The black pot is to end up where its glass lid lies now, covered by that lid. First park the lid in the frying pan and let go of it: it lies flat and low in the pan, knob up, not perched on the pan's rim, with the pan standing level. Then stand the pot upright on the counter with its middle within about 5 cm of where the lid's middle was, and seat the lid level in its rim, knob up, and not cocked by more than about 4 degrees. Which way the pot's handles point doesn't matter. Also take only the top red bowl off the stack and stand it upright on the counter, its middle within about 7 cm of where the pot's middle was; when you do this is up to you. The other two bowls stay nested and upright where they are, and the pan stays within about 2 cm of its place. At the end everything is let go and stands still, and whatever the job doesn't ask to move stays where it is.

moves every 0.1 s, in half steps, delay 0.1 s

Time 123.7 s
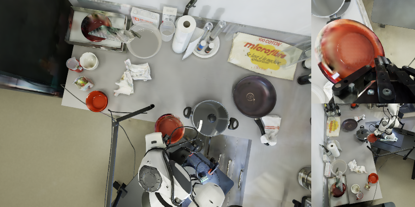C587 R507689214516598508447515417003e576607120

R608548625511510500497
R598558634511510500497
R590568641510510498497
R578580649508510497497
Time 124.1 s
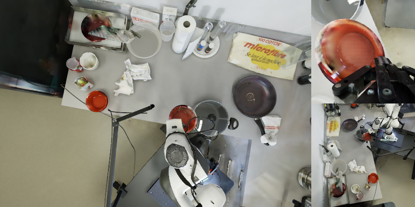C587 R524699227514599508441515421003e575607121

R571588654507508494497
R561598659508508493497
R551602665507508490497
R537608668506508492497
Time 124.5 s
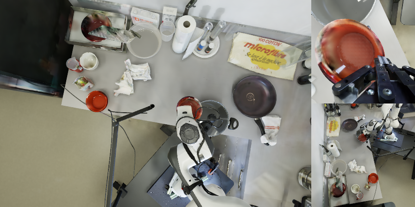C587 R535715241513599508436514424003e567604132

R524614671506508492497
R516620671506506492497
R509626671505504489497
R503630650505502489497
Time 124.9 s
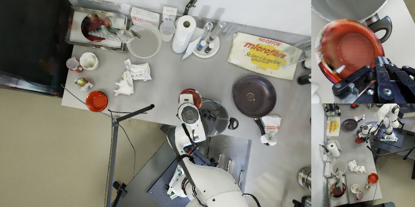C587 R539733256513599507432514428003e551606151

R499632631507500490497
R493624604506496492497
R492614582507496494497
R490588568506494496497
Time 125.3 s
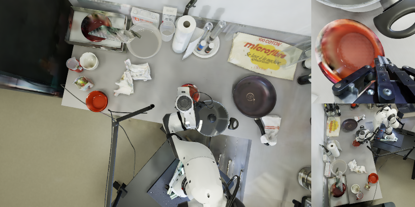C587 R541752267517598507430516430003e537615169

R488566560507494499497
R486536555506494501497
R484516554506494501497
R485508548504494502497
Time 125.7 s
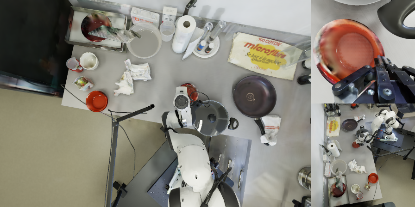C587 R541761269518598507431518430003e532620176

R486508546504494502497
R487506544504494502497
R485508544504496500497
R487506538
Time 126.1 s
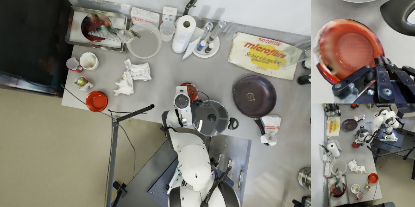C587 R541761270517598508431518430003e532621177

R491506531
R493504521
R497500512
hold
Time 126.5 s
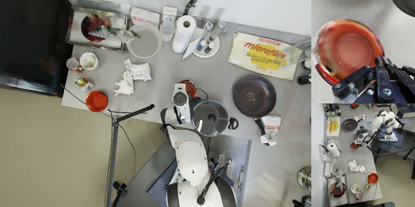C587 R539763275518598509432519429003e531623179

R502496496
R502496495
R502496495
R502496495
R501496494
R501498494
R501498494
R501498494
R501498494
R501498494
R501496494
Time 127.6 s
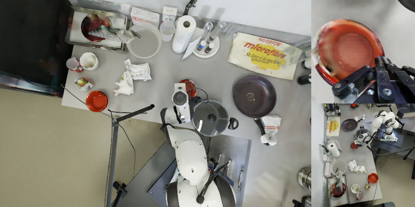C587 R539763275518598510432519429003e531624180

R501496494
R500496496
hold
hold
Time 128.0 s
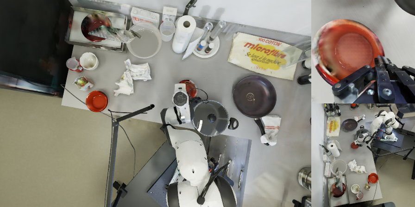C587 R539763275517598510432519429003e531623179

hold
R499498502500498500540
R499498502500498500540
R499498502500498500540
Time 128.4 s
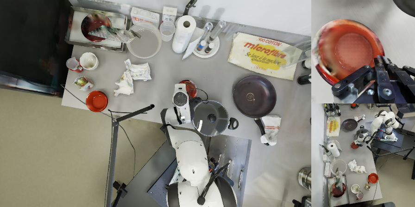C587 R539762274517598509432519429010e531623179

R499498502500500500530
R502474501500500500520
R502450501500500500510
R513412490
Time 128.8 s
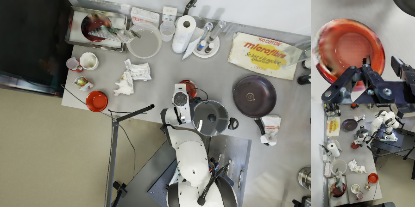C587 R539761275517598510432519429044e532622178

R526384476
R530384467
R529396460
R517434466
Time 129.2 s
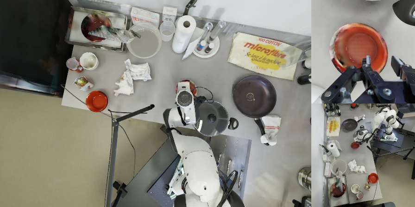C587 R542747274517598511433519429044e536616171

R510466474
R503490484
R502502490
R502504496
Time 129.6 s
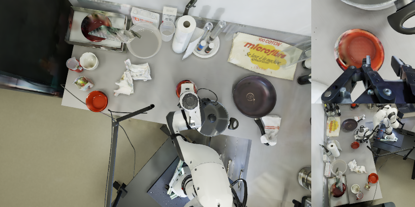C587 R544741271515598510432518428044e541612165

hold
hold
hold
R503500503
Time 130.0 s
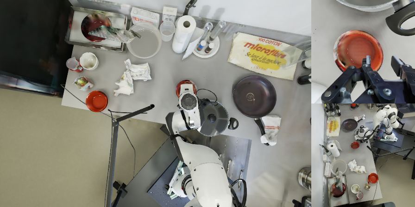C587 R544741270517598510432518429044e541612165

R503502503
R502502505
R500502504
R500502504
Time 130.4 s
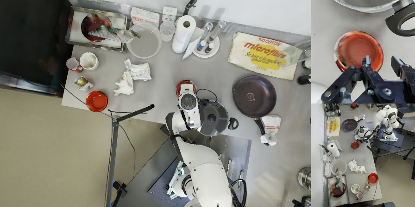C587 R544741270517598510432519429044e541612165

R500500504
R500500504
R500500504
hold
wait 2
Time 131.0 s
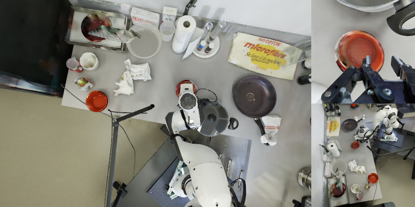C587 R544741271518598510432519429044e540612166

hold
hold
hold
hold
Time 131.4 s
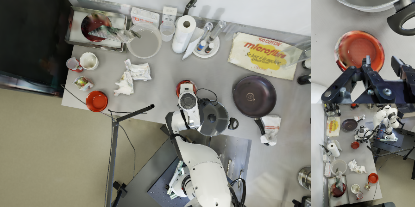C587 R544741271518598510432519429044e540612166

hold
hold
hold
hold
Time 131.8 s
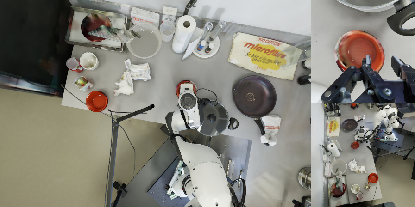C587 R544741271518598510432519429044e540612166

hold
hold
hold
hold
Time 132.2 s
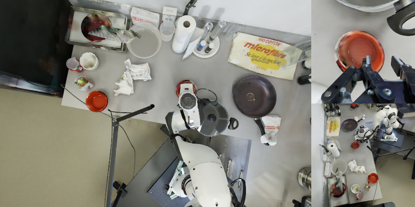C587 R544741271518598510432519429044e540612166

done
